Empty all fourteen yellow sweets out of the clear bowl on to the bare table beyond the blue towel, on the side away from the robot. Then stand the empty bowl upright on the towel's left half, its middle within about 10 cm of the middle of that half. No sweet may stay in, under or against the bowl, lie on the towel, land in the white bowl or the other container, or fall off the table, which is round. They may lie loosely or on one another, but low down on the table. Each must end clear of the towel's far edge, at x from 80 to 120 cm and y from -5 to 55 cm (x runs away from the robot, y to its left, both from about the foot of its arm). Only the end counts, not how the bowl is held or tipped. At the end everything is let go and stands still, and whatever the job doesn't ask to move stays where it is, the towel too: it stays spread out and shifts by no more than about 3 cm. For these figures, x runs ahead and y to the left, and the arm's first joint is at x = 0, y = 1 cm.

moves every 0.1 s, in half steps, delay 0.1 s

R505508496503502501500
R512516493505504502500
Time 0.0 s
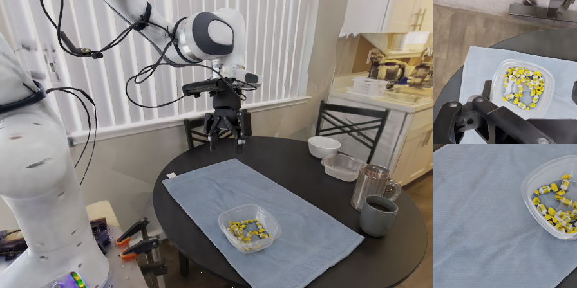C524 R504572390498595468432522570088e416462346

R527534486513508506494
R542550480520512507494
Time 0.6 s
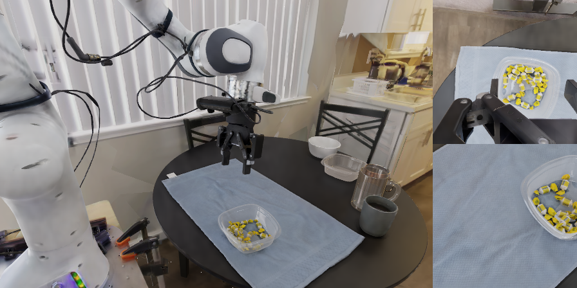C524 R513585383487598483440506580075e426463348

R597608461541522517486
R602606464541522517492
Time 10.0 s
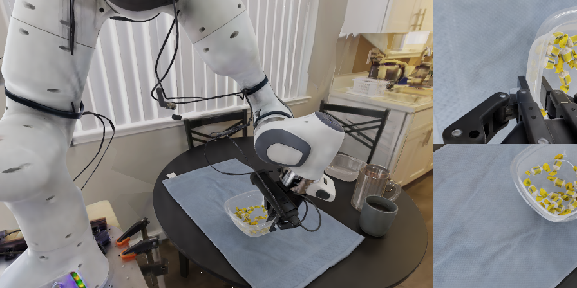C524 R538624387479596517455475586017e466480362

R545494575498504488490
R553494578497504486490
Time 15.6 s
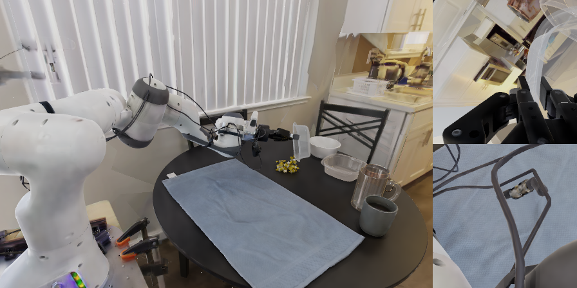C524 R584598489598505480513560579017e444553422

R501508480496506495490
R500514478497506499490
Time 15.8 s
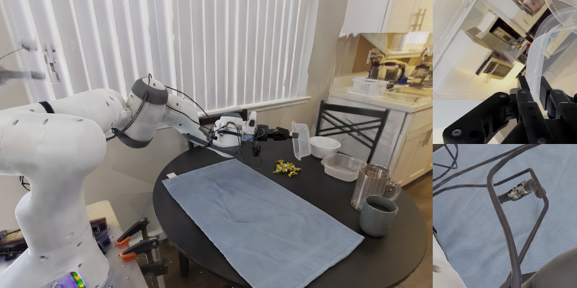C524 R584597489598502480515560578017e443553422

R501516480498506501490
R501516480499506503490
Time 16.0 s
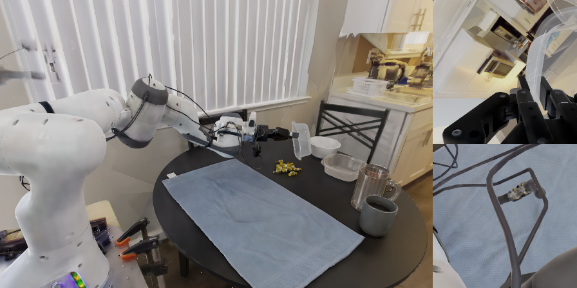C524 R584597489598501480515560578017e443554422

R501514485499506503490
R502508489
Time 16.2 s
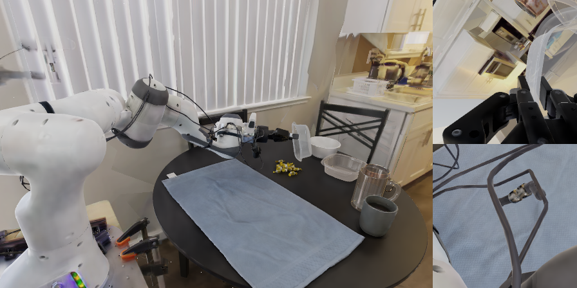C524 R584599487598502478516561578017e443554422

R500502496
hold
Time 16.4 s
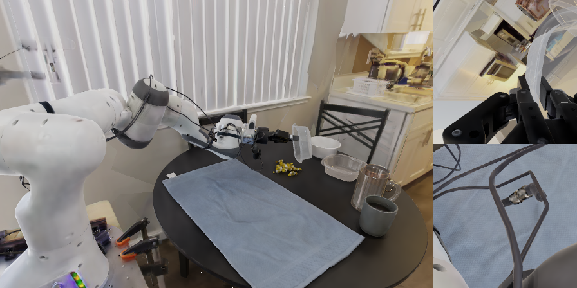C524 R584599486597502477517561578017e444554422

hold
hold
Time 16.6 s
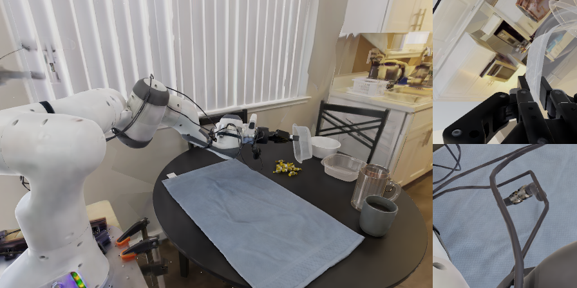C524 R584599486597502477517561578017e444553422

hold
hold
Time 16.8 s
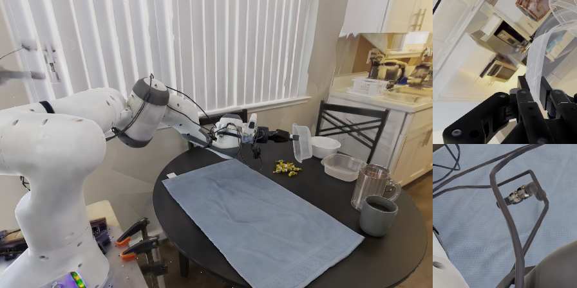C524 R584599486597502477517560578017e444553422

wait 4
R501500497500498506490
R502498495502498512490
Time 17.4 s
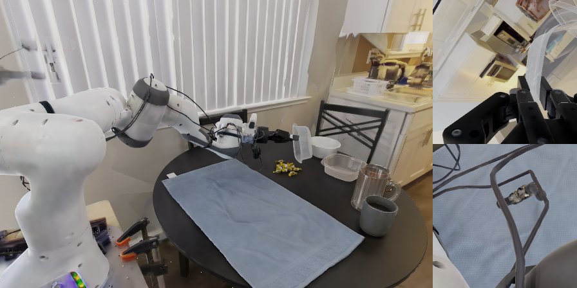C524 R584599486597502477517561578017e444553422

R501496485510498526490
R502494476516496541490
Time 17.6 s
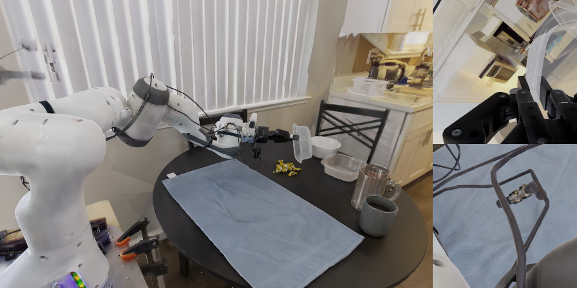C524 R584599486597505478515561578017e444551422

R486498463522496558490
R469504452527498571490
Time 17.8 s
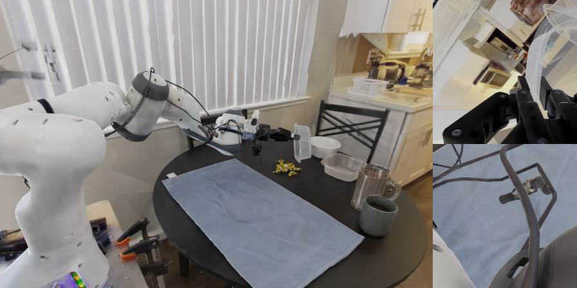C524 R586597485597515479508559580017e444544422

R434522444530500580490e486306475
R403536443532498584490
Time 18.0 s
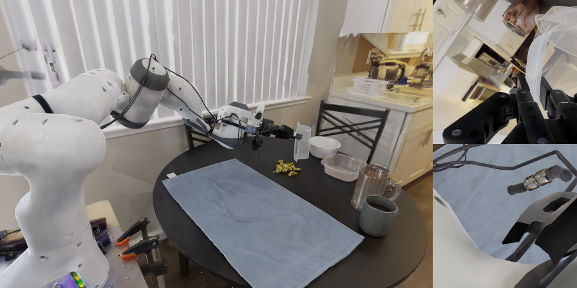C524 R585597483593532481499555584017e444533421

R371554442533498586490
R347564440531498587490
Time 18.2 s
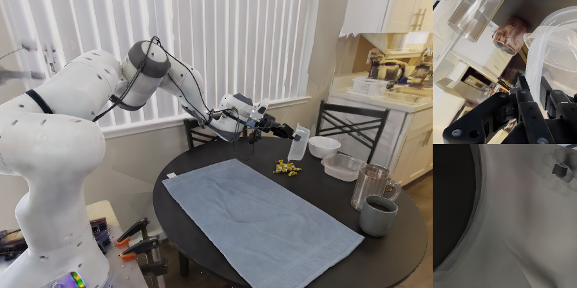C524 R579599480585550484488548587017e444521418

R335570436530498585490
R331568433530498585490
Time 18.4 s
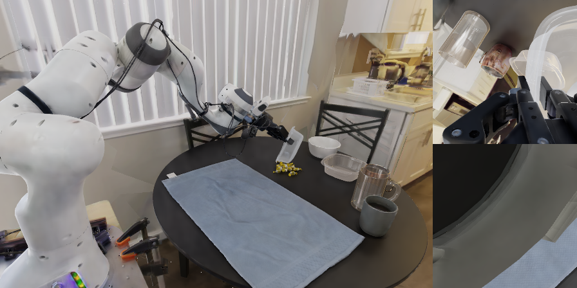C524 R570603478573567488479539590017e445510413

R335566430531498582490
R338562427532500580490
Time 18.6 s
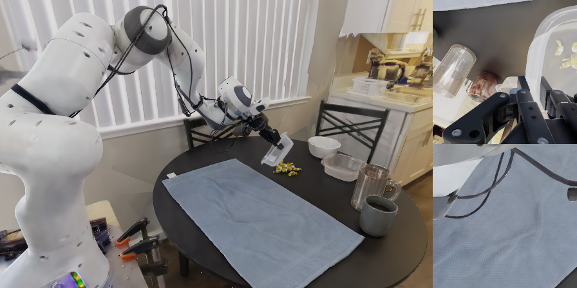C524 R559608475558581493472528592017e448501407

R343560425532500578490
R344560422532502578490
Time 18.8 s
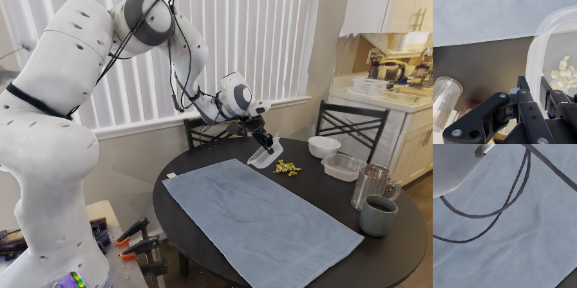C524 R548611472541591500467515593017e452494399

R349562424528502575490
R354564425525504572490
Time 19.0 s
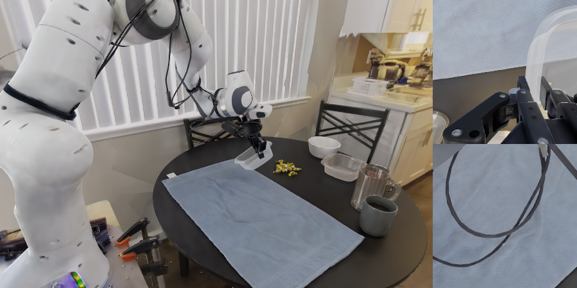C524 R538614469522597508464500593017e456490392

R362570428520504563490
R366576435518506558490
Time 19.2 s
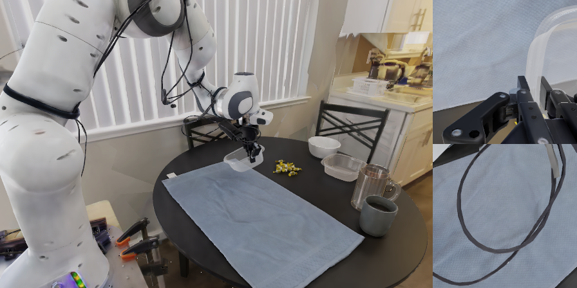C524 R529617466506599515463489592017e459487387

R376580444512508549490
R384582452509508541490
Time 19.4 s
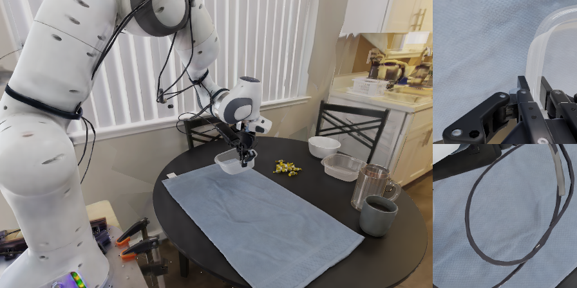C524 R521621464494598519464480591017e461487383

R401582458505508535490
R415584462503510531490
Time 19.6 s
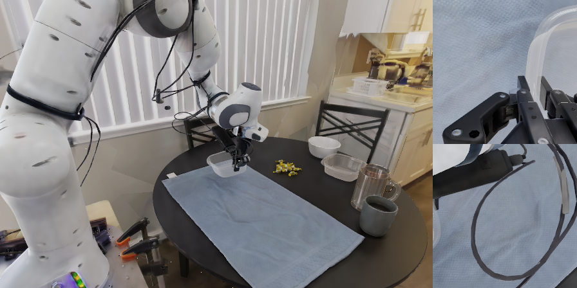C524 R513624463486597521465475590017e463487382

R439580463500510523490
R457576465501512519490
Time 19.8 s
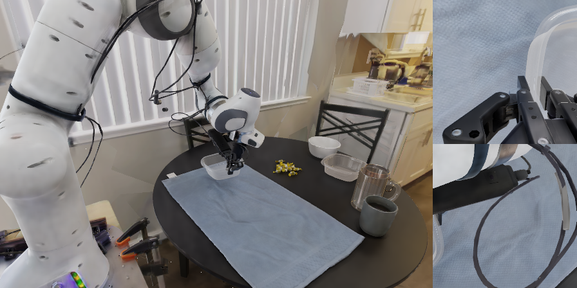C524 R509628462481596522466472590017e465488381

R471564468499512513490
R480556471497512510490
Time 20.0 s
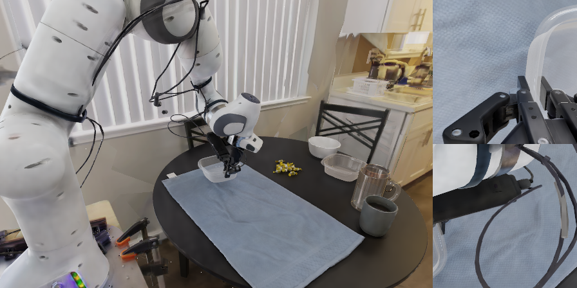C524 R507630462478595523466471590017e466489381

R485548471498512507490
R488542475498514505490
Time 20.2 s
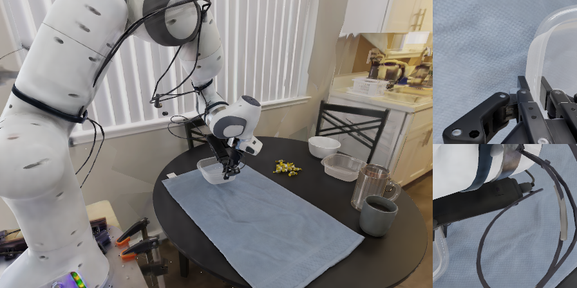C524 R506631461477595523466471589017e466490381

R490540474498514505490
R490540474498514505490
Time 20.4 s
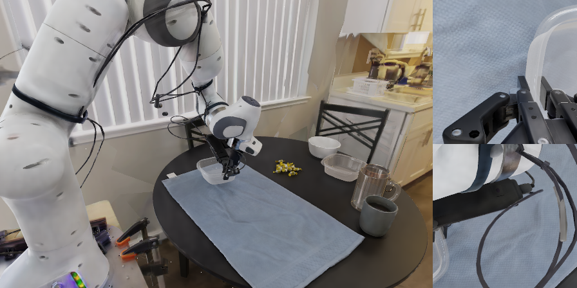C524 R506631462477595523466470589017e467490381

R490540474498514505490
R490540474498514505490
R493536475497510503530
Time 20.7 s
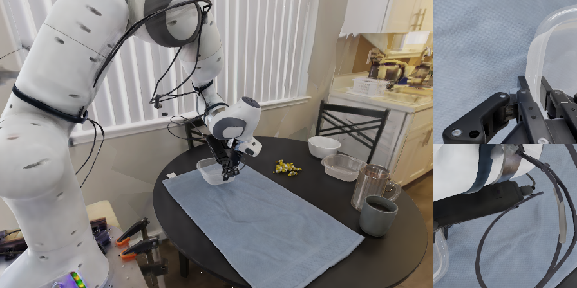C524 R505633461477594524469470590017e467490381

R497526482496506501530
R500512489498504501529
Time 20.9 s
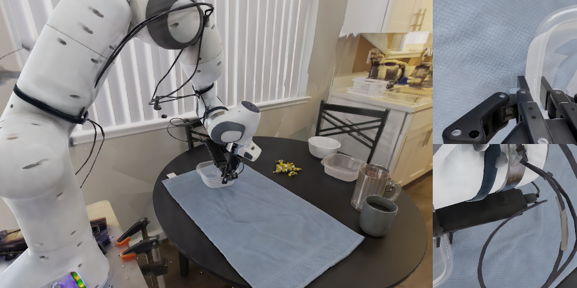C524 R505636459476594523472470591027e468491382

R503500497499502498519
R502496499499500498509
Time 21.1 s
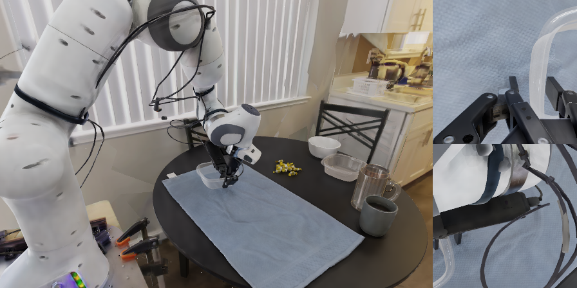C524 R505637458476594523473470592046e468492382

R500494500
R498496501
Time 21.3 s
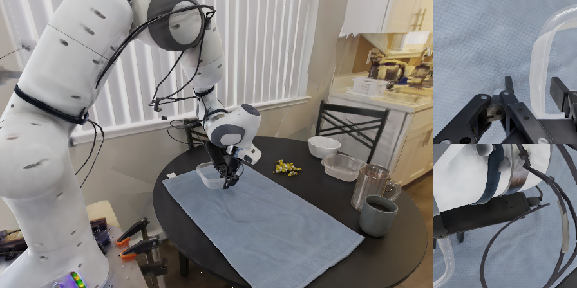C524 R505637458477594523473470592047e468492382

R498494501
R500494500
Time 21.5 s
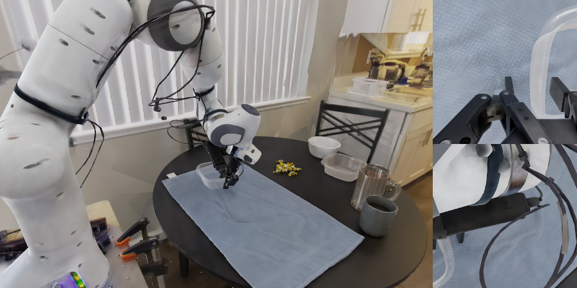C524 R505637458477594523472471592046e468492382

R502494499
R501494497
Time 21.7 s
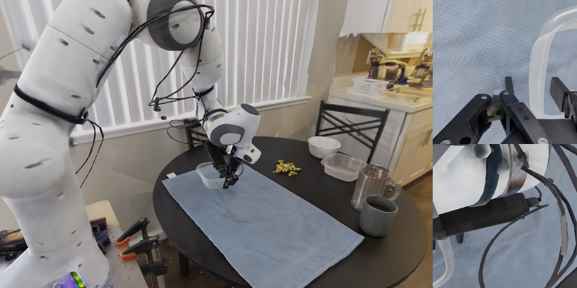C524 R505637459477595523472471592046e468491382

hold
hold
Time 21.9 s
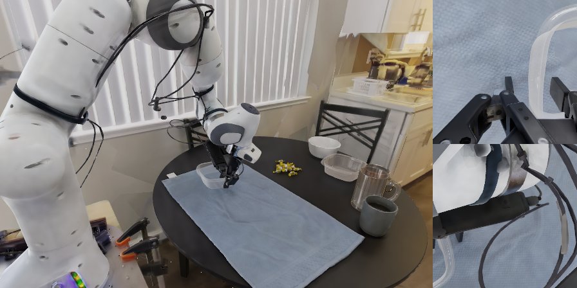C524 R505636459477595523472471591046e467491382

R497500497
R497502497
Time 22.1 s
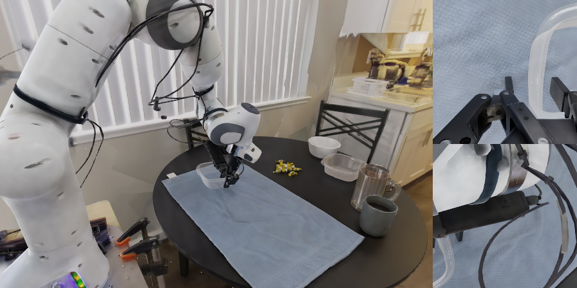C524 R505636458477595523472471592046e467491382

R497500497
hold
hold
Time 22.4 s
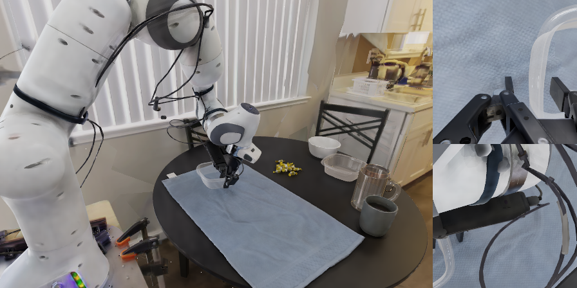C524 R505636458477595523472471592046e467491382

hold
R501488497
R504476494
R510442488501500502513
R516414481499500503513
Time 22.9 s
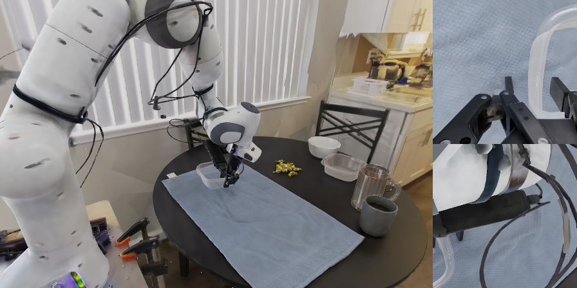C524 R506634458477595523472471591049e466489381

R517390477499500503525
R516378475499502503515
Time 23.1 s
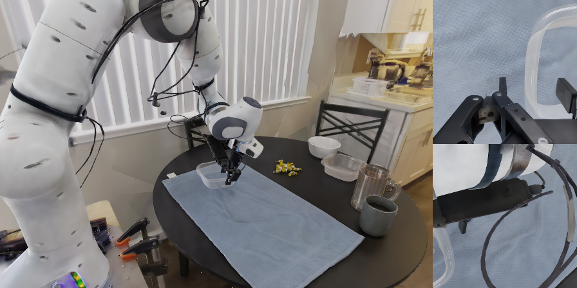C524 R508627457477594523472471591060e464486379

R510396477498502501520
R503420480498502501510
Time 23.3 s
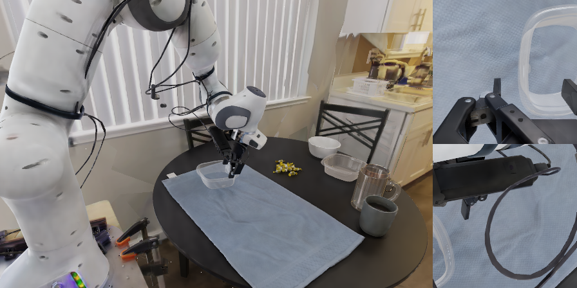C524 R509618456477594524471470591074e460482376

R499456485498502501507
R496484489
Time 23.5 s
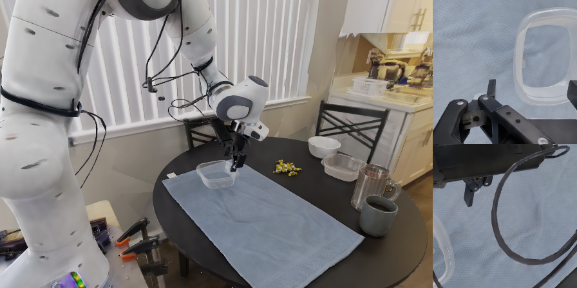C524 R509612455477594524471470591080e458479374

R497500493
R498506494
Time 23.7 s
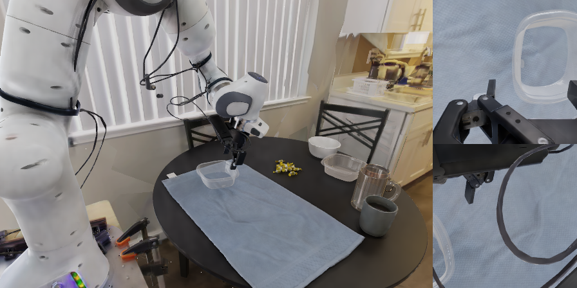C524 R509612455477595523471470591081e457478374

R500506496
R501504497
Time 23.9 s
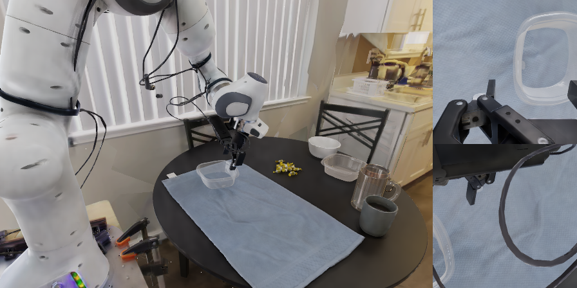C524 R509612454477595523471471591081e457478373

R502502499
hold
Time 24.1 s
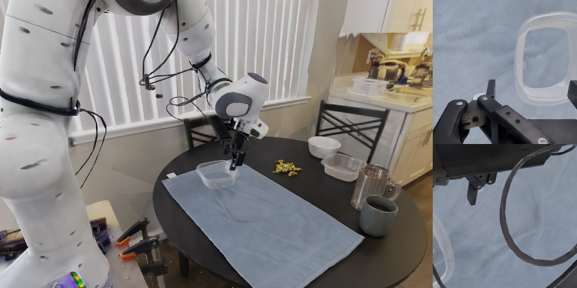C524 R509612454477595523472471591081e457478373

hold
hold
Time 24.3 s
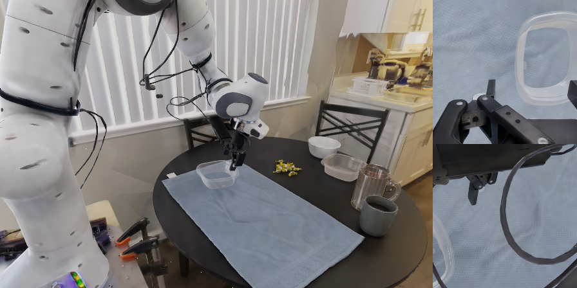C524 R509612454477595523473471592081e457478373

R501502504
R501502504
R501502504
R501502504
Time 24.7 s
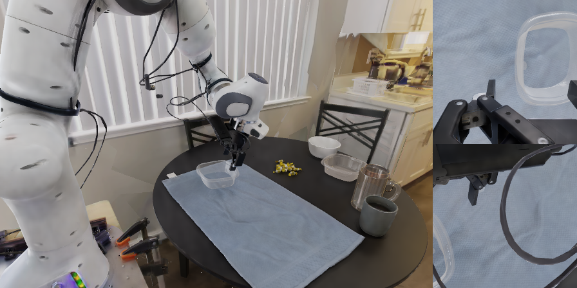C524 R509612454477594523473471592081e457478373

R503502503
R503502501
